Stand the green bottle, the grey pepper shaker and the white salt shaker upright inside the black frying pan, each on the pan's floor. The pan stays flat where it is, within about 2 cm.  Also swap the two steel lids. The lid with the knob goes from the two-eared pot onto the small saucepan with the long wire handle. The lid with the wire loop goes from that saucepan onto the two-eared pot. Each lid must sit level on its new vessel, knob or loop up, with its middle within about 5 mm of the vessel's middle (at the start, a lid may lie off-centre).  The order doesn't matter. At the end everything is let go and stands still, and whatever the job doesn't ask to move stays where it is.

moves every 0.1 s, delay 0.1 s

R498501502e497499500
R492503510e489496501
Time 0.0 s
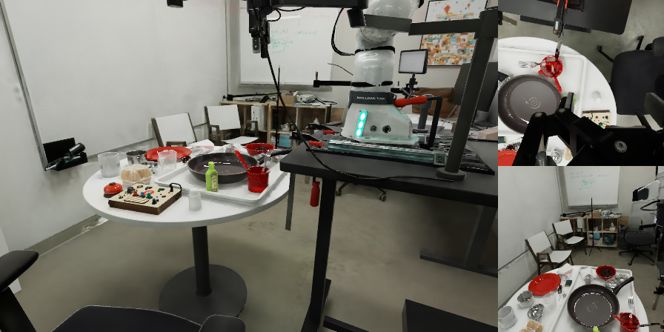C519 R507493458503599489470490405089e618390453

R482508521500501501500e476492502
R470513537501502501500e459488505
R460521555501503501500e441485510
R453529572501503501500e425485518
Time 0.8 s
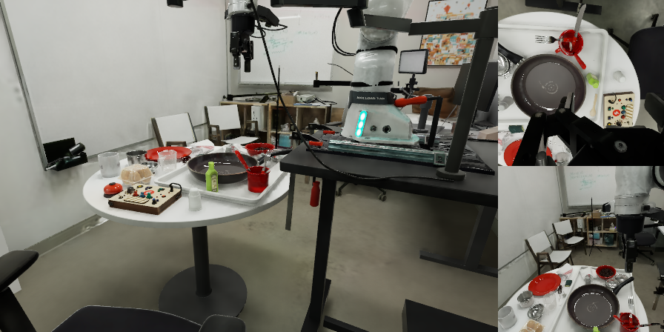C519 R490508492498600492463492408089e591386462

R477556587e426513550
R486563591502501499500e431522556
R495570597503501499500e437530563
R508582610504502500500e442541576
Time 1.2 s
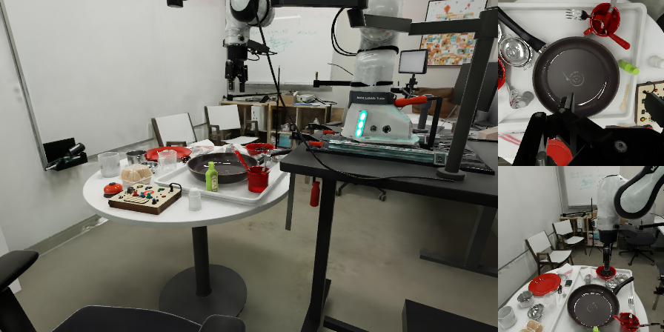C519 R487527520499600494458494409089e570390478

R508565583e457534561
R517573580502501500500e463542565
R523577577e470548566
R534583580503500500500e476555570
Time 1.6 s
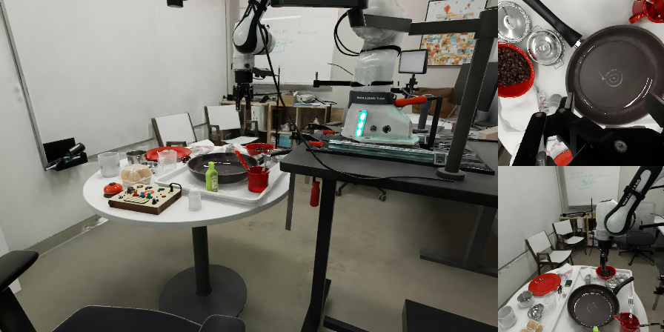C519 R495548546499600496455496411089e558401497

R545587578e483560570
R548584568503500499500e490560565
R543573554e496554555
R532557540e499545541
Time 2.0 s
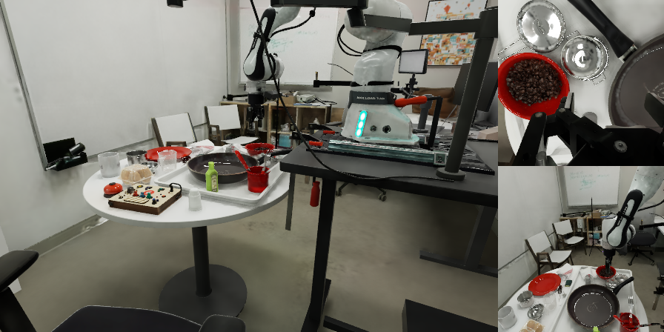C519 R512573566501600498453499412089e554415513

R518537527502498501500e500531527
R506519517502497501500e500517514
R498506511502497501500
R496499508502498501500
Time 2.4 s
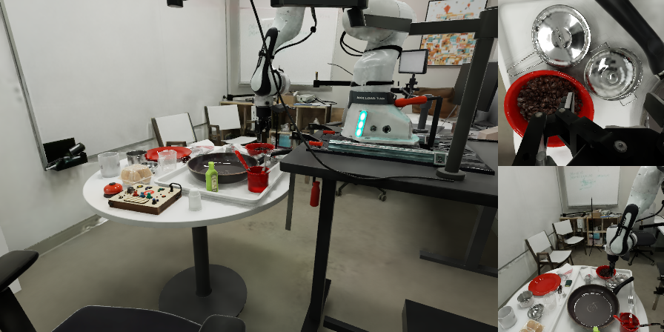C519 R517583571501600499453499412089e554423521

R497497506
R498498505
R498498504
R499499503
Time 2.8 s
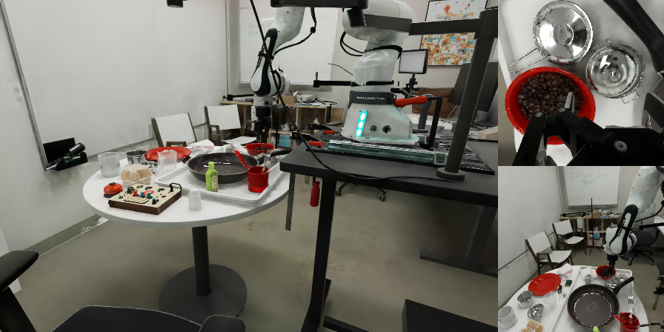C519 R516583572501600500454500411089e554424521

R500499502
hold
hold
hold
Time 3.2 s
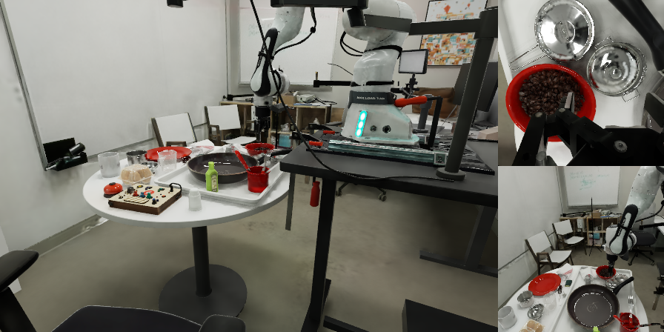C519 R516582572500600500455500411089e554424521

hold
R502510491500500500460
R502517484500500500460
R502523479500500500460
R502526481499500500460
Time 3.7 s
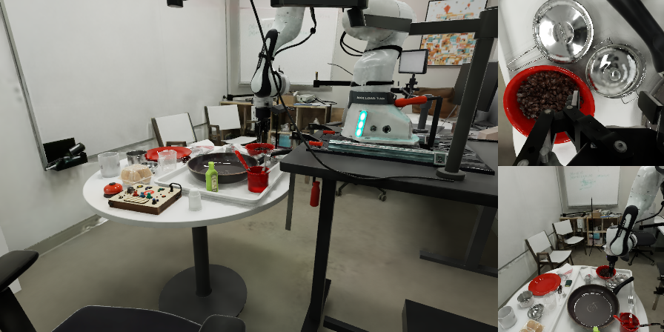C519 R516585570500600500455500411066e553425522

R501525487500501500471
R500521493500501500481
R500518497500501500491
R499514499
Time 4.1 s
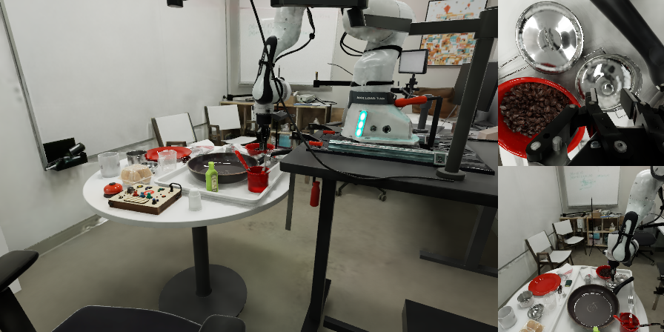C519 R517591566500600500456499410036e551429523

R498512501
R498512501
R498513501
R498513501
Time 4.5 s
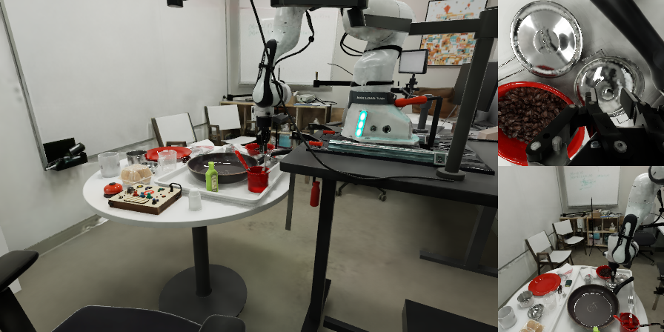C519 R517594566500600499456499410036e551432524

R498511501
R498508501
R498505501
R498504501
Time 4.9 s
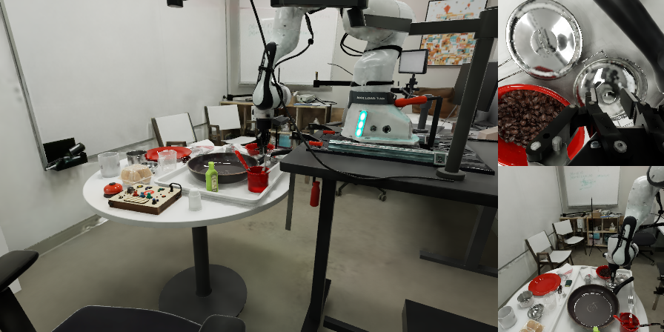C519 R517596566500600499456499410036e550433525

R498503501
R499503501
R500502500
hold
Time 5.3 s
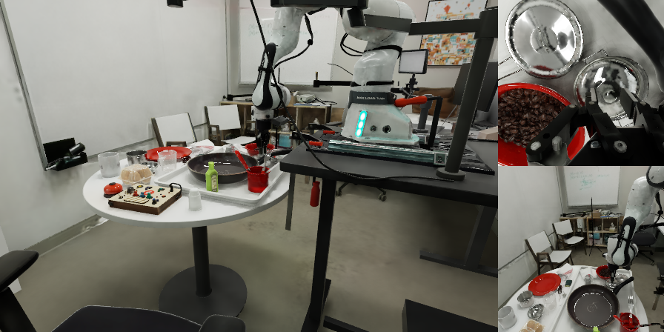C519 R516597566500600500456500410036e550434525

hold
hold
hold
hold
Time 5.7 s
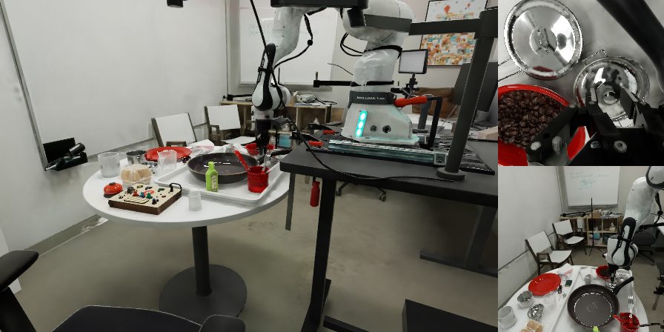C519 R516597566500600500455500411036e549434525

hold
R500499500500500500464
R500499500500500500464
R500499500500500500467
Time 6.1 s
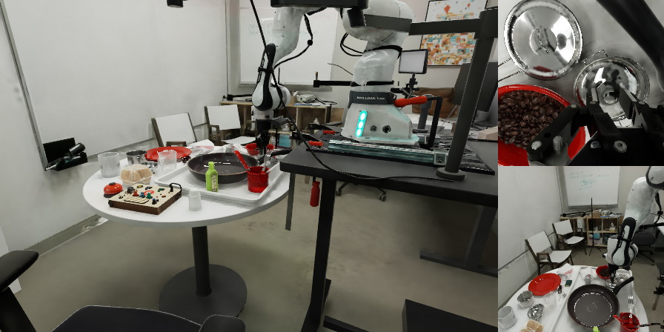C519 R516597566500600500455500411023e549434525

R500499500500500500477
R500500500500500500484
R500500500500500500484
R500499500500500500484
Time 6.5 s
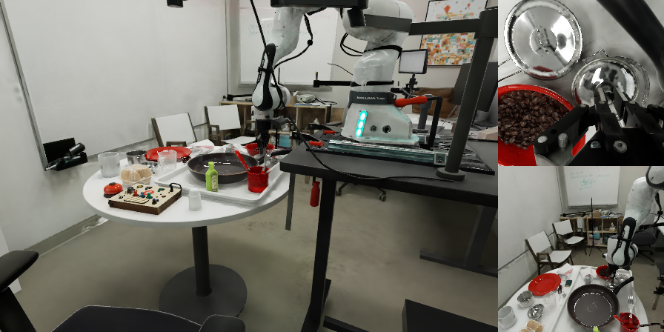C519 R516597566500600500455500411017e549434525

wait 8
R500496500
R500492500
R498490500
R496488499
R489488497
R483488496
R483486495
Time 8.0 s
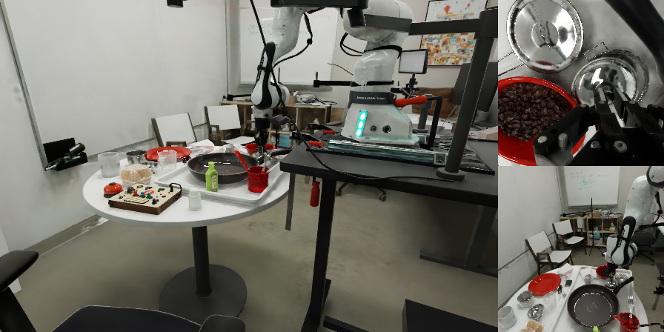C519 R513595567499600501455501411017e549433524

R486483495
R493471495498501498490
R498459497498501498490
R492459487497501498490
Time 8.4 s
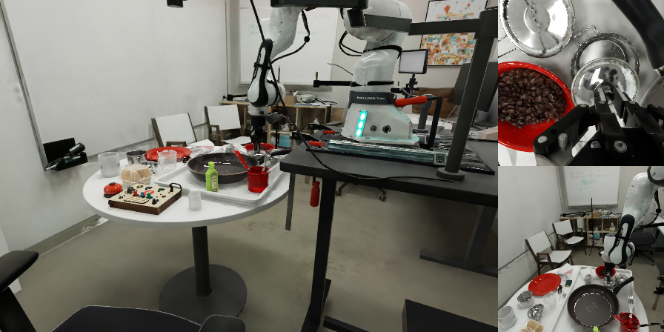C519 R508590567498600502455501411017e548430521

R485464474497500498490
R486475470497500498490
R481489463497500498490
R479500462497501498490
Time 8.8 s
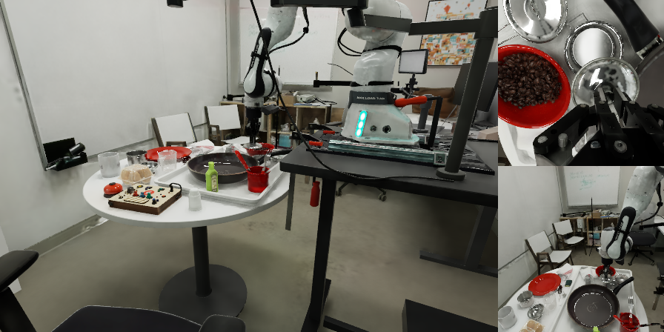C519 R502582563498600503456502410017e546424516

R480505465497501498490
R478508466497501498490
R475511467497501498490
R477513470498501498490
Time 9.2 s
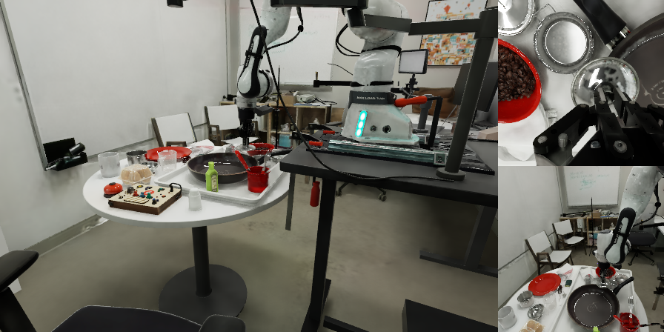C519 R494583553499600502456501410017e542424512

R474516471498502498490
R471519472498502498490
R473519475
R474524477
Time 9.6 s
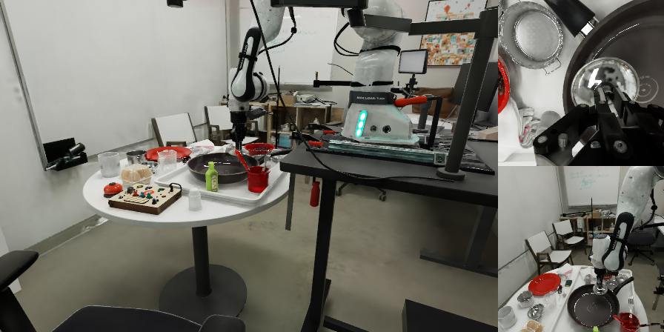C519 R485586544499600501456501410017e536427507

R478527480
R483525485
R490528492
R495528498
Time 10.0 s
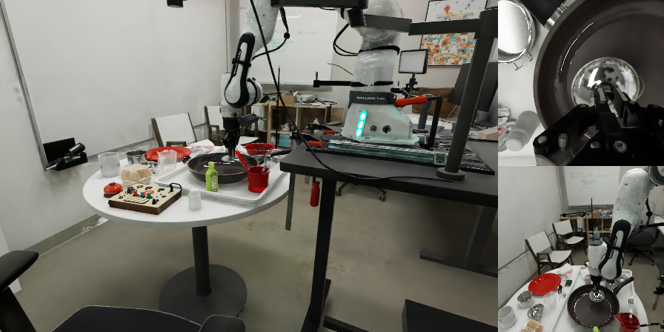C519 R479592538500600501456501410016e531432505

R499527501
R499525502
R498521501
R497517501
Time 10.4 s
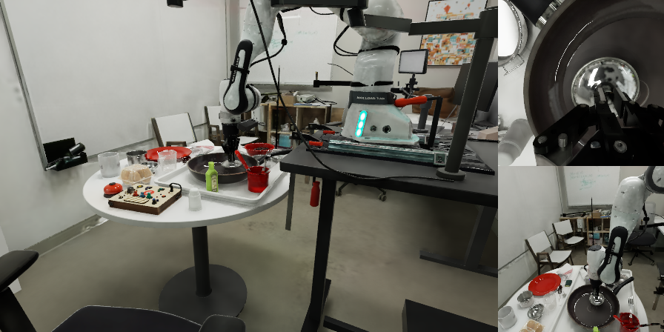C519 R480597538501600501456501410016e529437506

R497515501
R498514500
R498515500
R498516500
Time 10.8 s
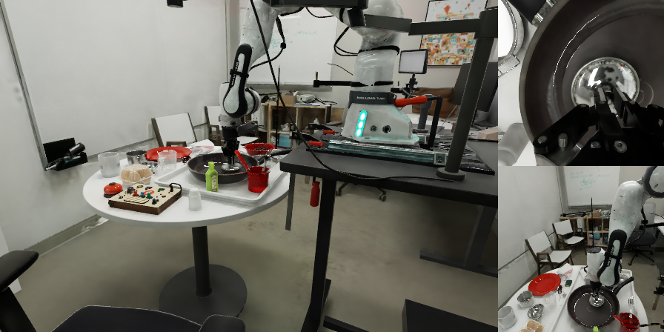C519 R479600538501600501456501410016e528439506

R498513500
R498510500
R498508500
R499506500
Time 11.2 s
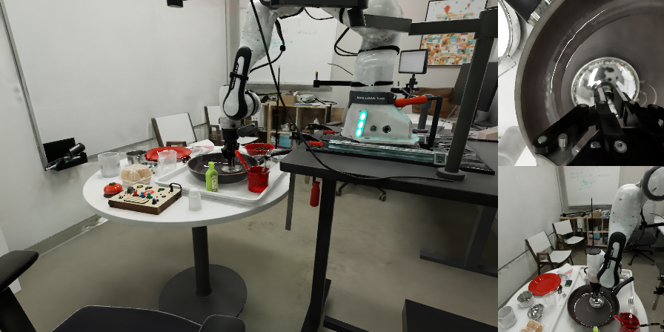C519 R479602538501600501456501410016e528441507

R499506499
R499505499
R499504499
R499502499
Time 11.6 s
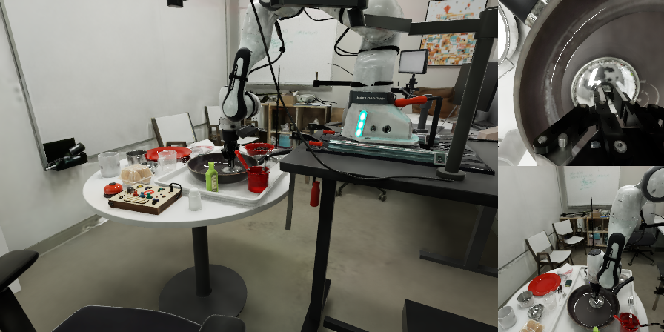C519 R479603538501600500454501411016e527442507

hold
hold
hold
hold
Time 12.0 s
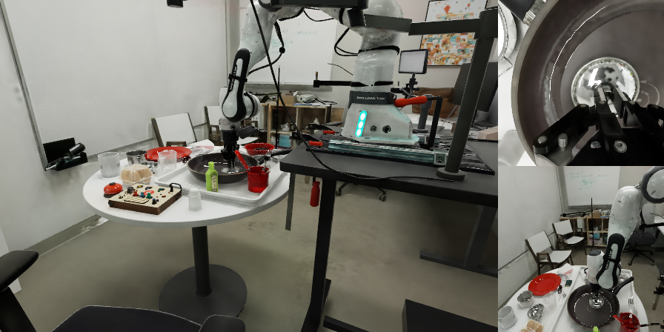C519 R479604538501600500455500411016e527442507

hold
R500499499500500501514
R500499499500500501512
R500499499500500500512
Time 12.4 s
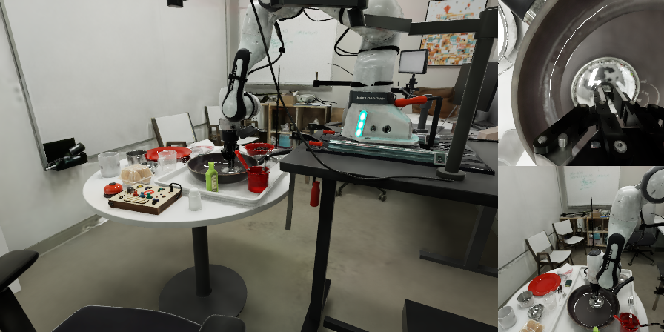C519 R479603538500600500455500411024e527442507

R502500499500500500505
R502500499
R502500499
R502500499
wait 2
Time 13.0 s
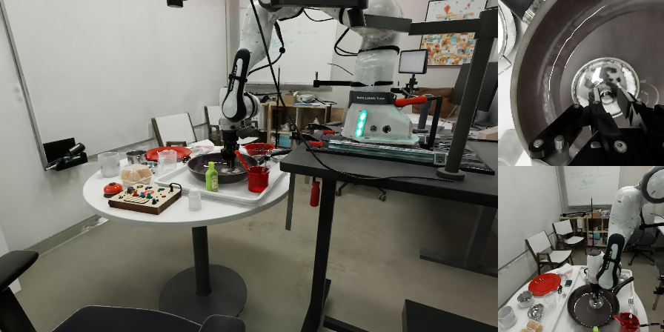C519 R479604538500600500455500411028e527442507

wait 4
R500493500
R500487500
R500473500
R501460500
R515449506499496499500
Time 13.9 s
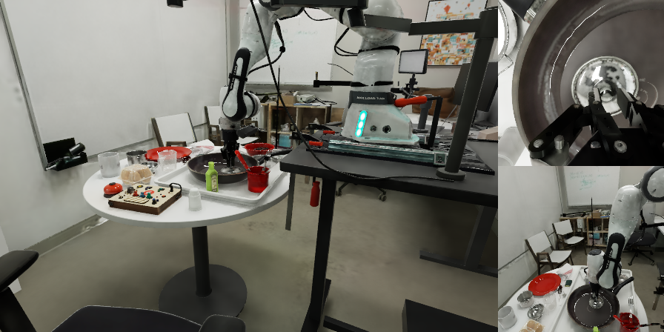C519 R478601539499600501455501411028e528439507

R530443511499493499500
R544450516498491498500
R551459518498490497500
R551468516498490497500
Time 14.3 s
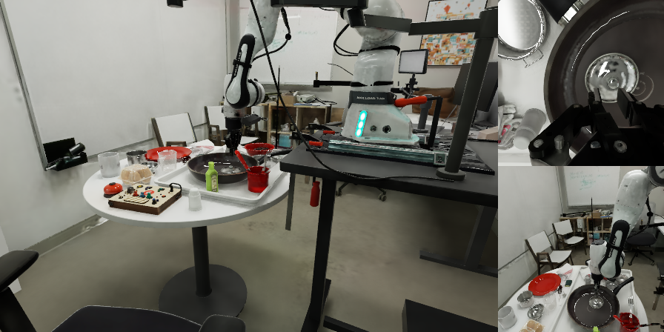C519 R485588545498600502461501408028e535429508

R549473515498490497500
R546476514498490498500
R543476514498490498500
R543476516499490499500
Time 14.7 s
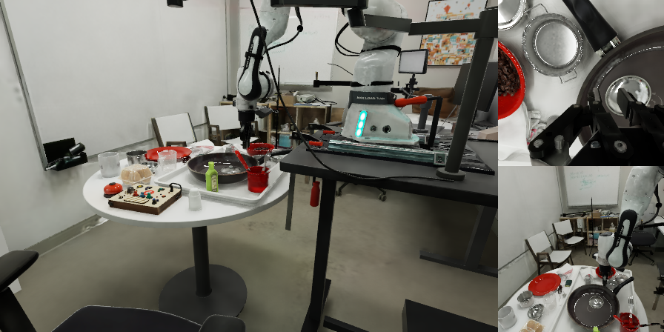C519 R499583551499600501469500405028e543422512

R540477516499491499500
R536479514499492499500
R530481511499492499500
R519485505499494499500
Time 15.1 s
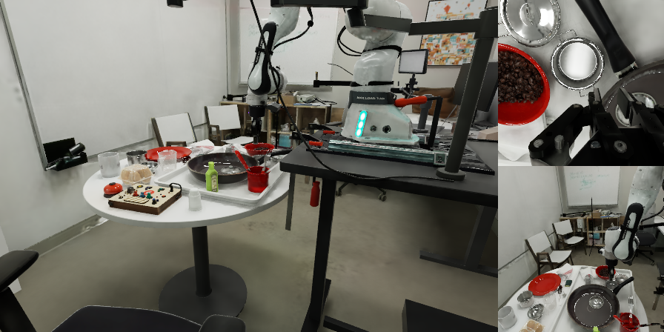C519 R510579556499600500476500403028e551418515

R516489503499495499500
R514492503499495499500
R514494504500495498500
R514494505500496499500
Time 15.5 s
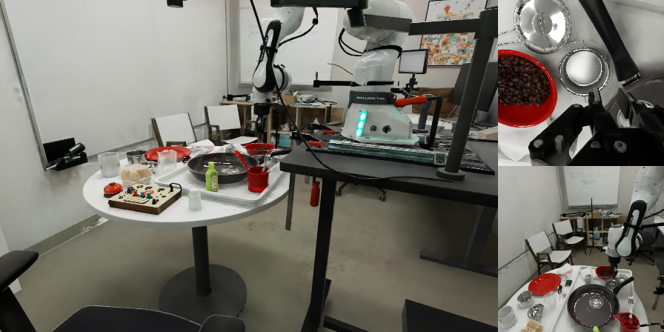C519 R514578557499600500480500402028e554417516

R513494505500496499500
R512494506500497499500
R511494506500497499500
R511494506500497499500
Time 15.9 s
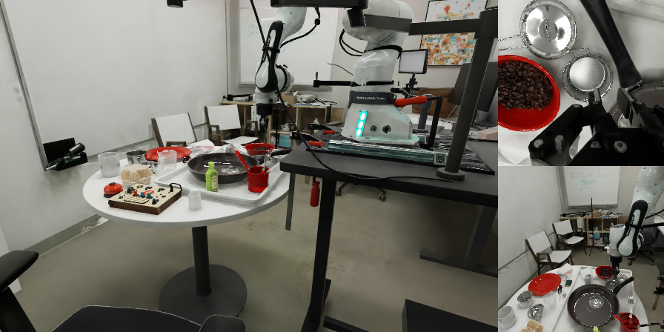C519 R517578559500600500482500402028e556417517

R508494505500497499500
R506494503
R504494502
R503494501
